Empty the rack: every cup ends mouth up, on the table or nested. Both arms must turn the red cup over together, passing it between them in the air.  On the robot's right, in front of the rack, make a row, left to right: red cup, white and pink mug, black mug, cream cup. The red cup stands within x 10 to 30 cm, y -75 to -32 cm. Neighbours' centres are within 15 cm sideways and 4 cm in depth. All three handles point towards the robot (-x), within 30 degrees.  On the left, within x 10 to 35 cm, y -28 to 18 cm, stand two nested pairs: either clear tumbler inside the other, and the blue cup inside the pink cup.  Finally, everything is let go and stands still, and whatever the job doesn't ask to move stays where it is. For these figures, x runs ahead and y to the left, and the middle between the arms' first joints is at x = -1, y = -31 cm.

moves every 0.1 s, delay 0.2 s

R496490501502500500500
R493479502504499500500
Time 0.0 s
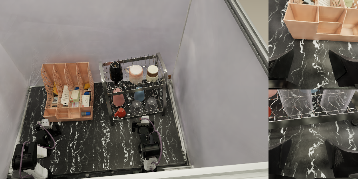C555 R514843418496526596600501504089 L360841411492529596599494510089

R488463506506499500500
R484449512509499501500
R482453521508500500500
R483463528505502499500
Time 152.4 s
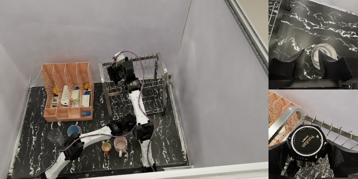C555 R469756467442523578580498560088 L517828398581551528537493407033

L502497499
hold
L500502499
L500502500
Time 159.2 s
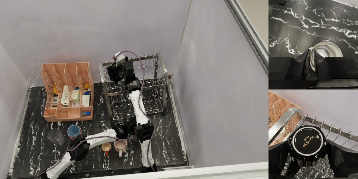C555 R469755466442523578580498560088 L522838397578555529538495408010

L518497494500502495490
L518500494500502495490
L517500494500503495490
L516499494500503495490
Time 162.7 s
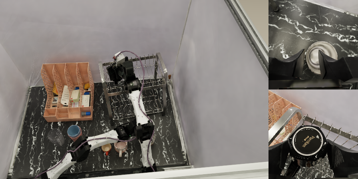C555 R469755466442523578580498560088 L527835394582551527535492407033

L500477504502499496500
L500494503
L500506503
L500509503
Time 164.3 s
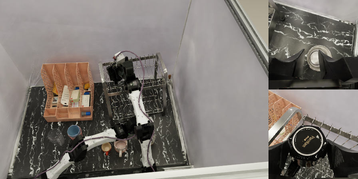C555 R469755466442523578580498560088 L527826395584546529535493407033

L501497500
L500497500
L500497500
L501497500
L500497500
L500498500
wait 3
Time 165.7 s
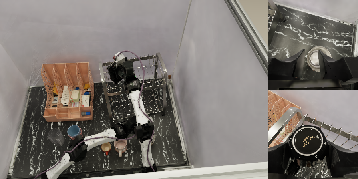C555 R469755466442523578580498560078 L527825395585545529535493407033

R501498500501500501460
R501484497504500503490 L494495501498498497500
R502471493508500506490 L488491502497497494500
R502456490511500509490 L480484503494495489500
R502442487515500513490 L475468505494494484500
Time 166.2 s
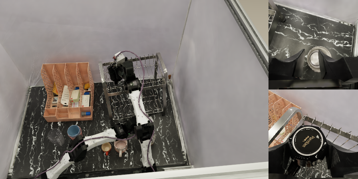C555 R469755467442523578580498560078 L527826395584545529536492407033

R502433485517500514490 L480449505496495480500
R502423486520499520490 L480435505496495474500
R503425485520499517490 L490442501498497478500
R504419487523498521490 L483449498496497478500
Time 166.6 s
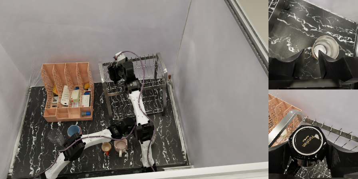C555 R468754467442519579581502559078 L518829397584543532543483411033

R506427486521499517490 L491461497497499484500
R507430489521498522490 L483467496495498483500
R508433491521497526490 L480462498495497481500
R510435489520494530490 L474460498494496479500
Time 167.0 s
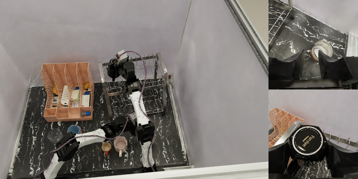C555 R468747468440506580580508559078 L513820398588530536544473414033

R512435485521493533490 L472454499495495478500
R514434473520491534490 L473449500495495476500
R510432469520493527490 L482457497497497481500
R506432469520494519490 L491466496499500486500
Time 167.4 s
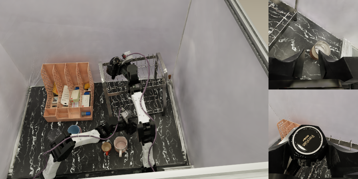C555 R469747471439491579576524561078 L505816399589520540545460420033

R504431470519496513490 L498475495501501491500
R507435464518495517490 L490478494499500490500
R512441453514494521490 L479476495496498487500
R515443442510492525490 L470471496494497483500
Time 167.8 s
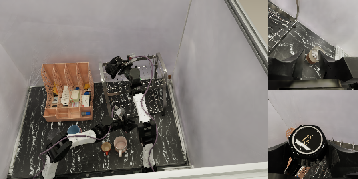C555 R470744470439478576569533564078 L502809400590510543542454422033

R515442448511494520490 L477468498497497484500
R513437458514496516490 L487468498500499487500
R513436454513497515490 L488470496500499487500
R514444447508496516490 L482474496498498487500
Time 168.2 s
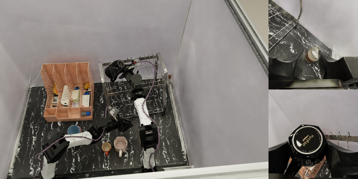C555 R471742462440471575560545566078 L495806401589503546540445427033

R516451438502496517490 L476474495496497485500
R515451448505498514490 L480474498498498488500
R516451447504499514490 L480470499498497486500
R516459448501500514490 L478470499498497485500
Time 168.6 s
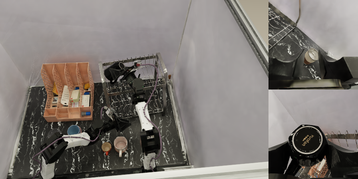C555 R472736452440467573553552567078 L491803400588496548536439429033

R517472446496500515490 L473473497496496484500
R517480445493499516490 L468471499495495482500
R517483445493499517490 L466467500495494480500
R516493448493498517490 L463463500495493478500
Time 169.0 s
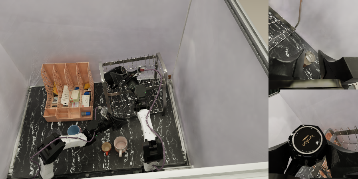C555 R475731439442464573546560566078 L485799401585488551531432433033

R515502453492498518490 L461462500494492476500
R514511459492498518490 L460464499494492476500
R513514464492498518490 L460465499494493476500
R512516468494498517490 L464469498495494478500
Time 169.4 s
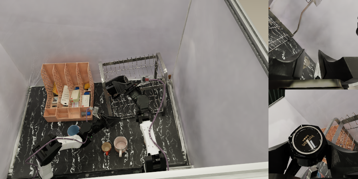C555 R478734425444466576537572559078 L475792402578477559523423440033

R512514470496498517490 L467472498496494480500
R511512471499498517490 L473476497497495483500
R510511473500499517490 L478480497498496486500
R509511474501499517490 L484484498498497489500
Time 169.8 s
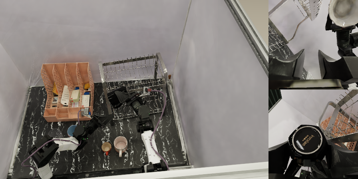C555 R480749417445473579527584547078 L466785402568467565512417446033

R510510476501500516490 L488487498499498492500
R509497481504501513490 L492491498499499495500
R507493482505501512490 L495494498499499496500
R506489484506501511490 L497496498
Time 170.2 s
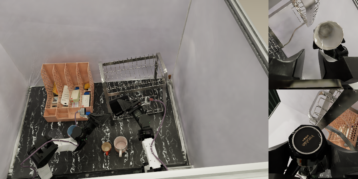C555 R482762411447477581518591537078 L462781403562461568505415447033

R506493483506500511490 L498496498
R505493485505500510490 L499497497
R505490487506500509490 L501498497
R505486488507501509490 L501498497
